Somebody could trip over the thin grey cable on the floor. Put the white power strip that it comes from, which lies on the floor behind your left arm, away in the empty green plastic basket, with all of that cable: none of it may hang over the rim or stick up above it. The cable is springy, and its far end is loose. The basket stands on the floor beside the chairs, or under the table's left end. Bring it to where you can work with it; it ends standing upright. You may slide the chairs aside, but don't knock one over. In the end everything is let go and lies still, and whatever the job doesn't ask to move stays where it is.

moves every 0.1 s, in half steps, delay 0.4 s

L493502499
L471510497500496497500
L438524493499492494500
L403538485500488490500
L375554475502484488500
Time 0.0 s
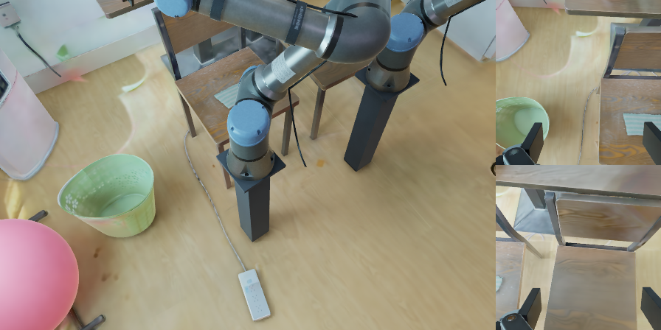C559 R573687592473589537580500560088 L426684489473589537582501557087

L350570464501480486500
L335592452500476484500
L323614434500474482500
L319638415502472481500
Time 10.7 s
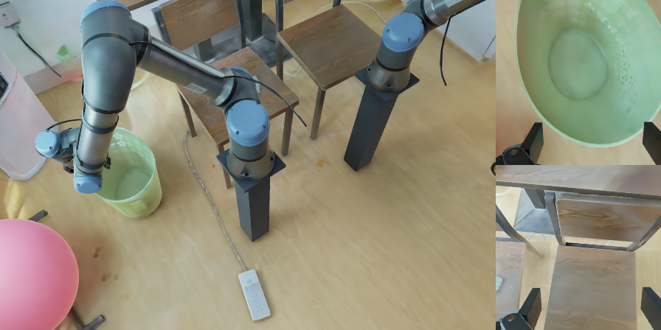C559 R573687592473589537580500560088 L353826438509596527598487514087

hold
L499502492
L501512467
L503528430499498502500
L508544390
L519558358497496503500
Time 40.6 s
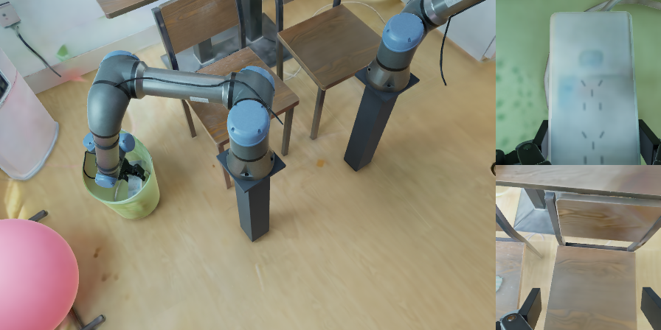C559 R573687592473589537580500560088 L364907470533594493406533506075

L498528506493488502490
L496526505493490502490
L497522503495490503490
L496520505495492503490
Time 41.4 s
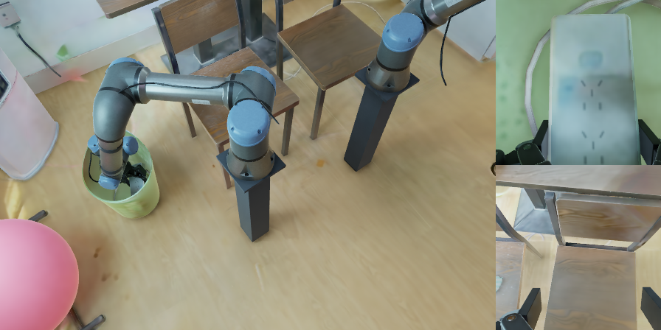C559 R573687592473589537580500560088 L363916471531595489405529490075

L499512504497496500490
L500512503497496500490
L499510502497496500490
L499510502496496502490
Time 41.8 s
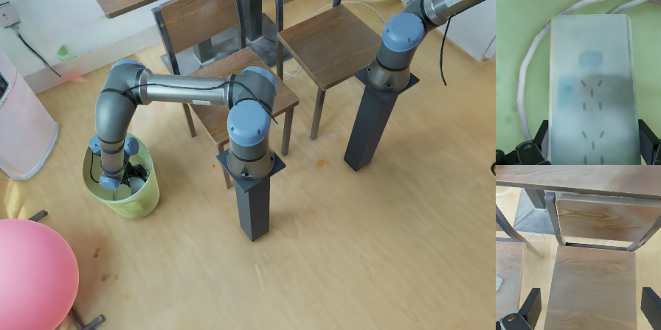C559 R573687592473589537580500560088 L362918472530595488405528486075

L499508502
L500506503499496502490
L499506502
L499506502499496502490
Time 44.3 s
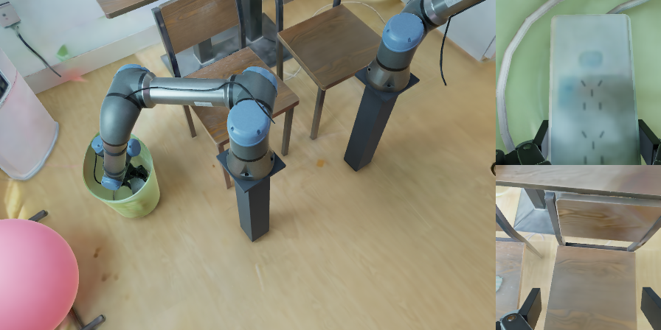C559 R573687592473589537580500560088 L362924473529595485406525477077

L498480499
L497462497500498503500
L492428494502498504500
L490410490502498507500
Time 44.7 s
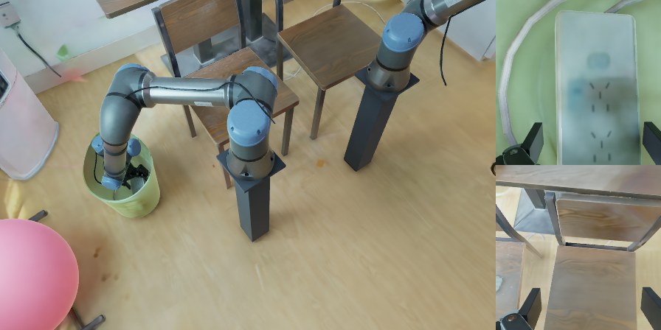C559 R573687592473589537580500560088 L362923473529595486406526477087

L489388488504500508500
L488384490502500510500
L486378491502502510500
L488378493501500508500
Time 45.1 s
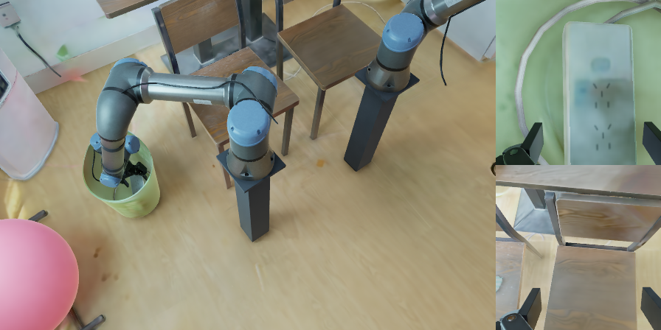C559 R573687592473589537580500560088 L361913472527595486406524476087

L488378493500500510500
L487378494500500510500
L487378497498502512500
L487378500498502512500
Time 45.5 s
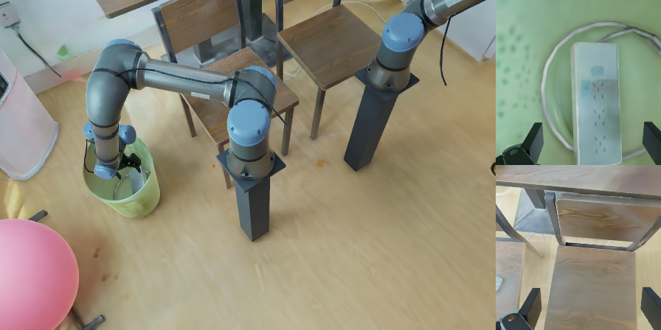C559 R573687592473589537580500560088 L359891471521597488404518477087

L486378501495502512500
L487380503495500512500
L489382504495500512500
L489384504495500512500
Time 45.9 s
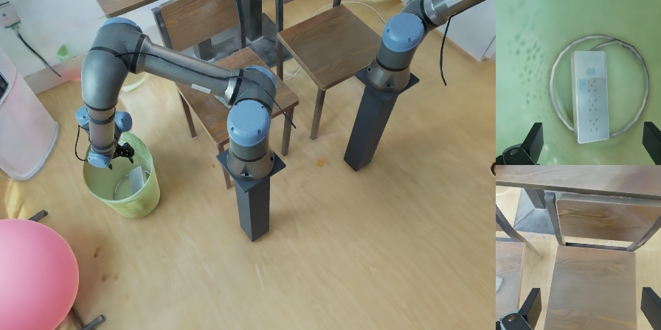C559 R573687592473589537580500560088 L356865470514598487403510478087

L489402504497502510500
L492420504496502507500
L497460503
L499484502
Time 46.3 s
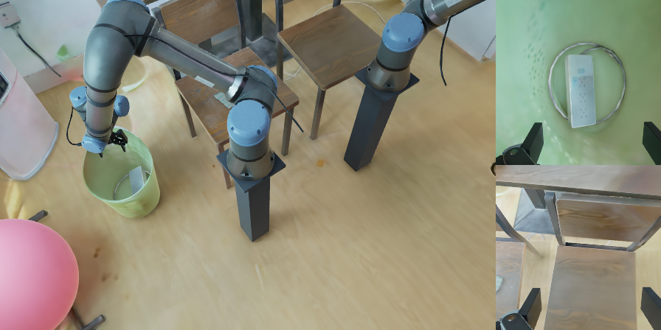C559 R573687592473589537580500560088 L353844471506598484402502478087

hold
hold
hold
hold
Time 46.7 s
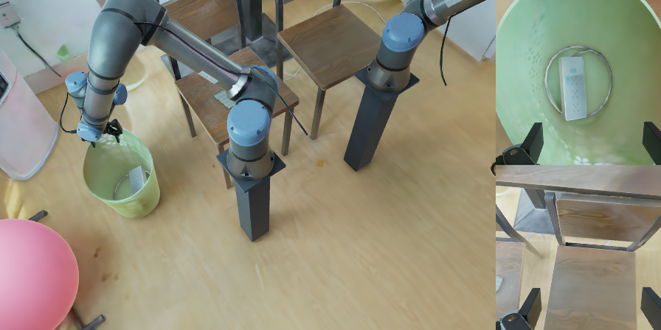C559 R573687592473589537580500560088 L352836471503598483402500479087

hold
hold
hold
hold
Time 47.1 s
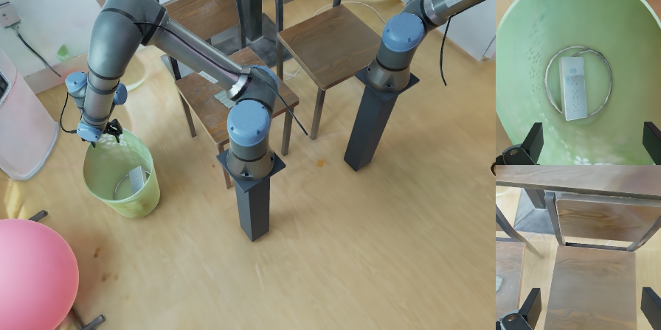C559 R573687592473589537580500560088 L353836471503598483402500479087

hold
hold
hold
hold
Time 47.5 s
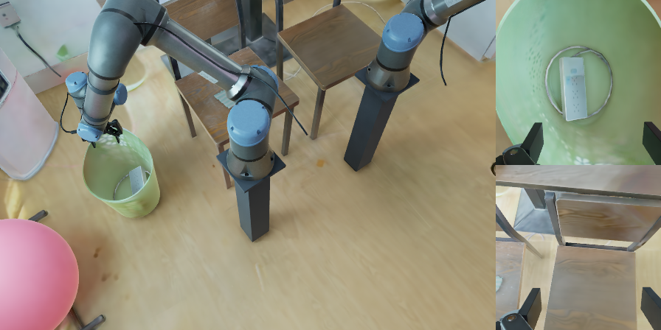C559 R573687592473589537580500560088 L353836471504598483402500479087

done
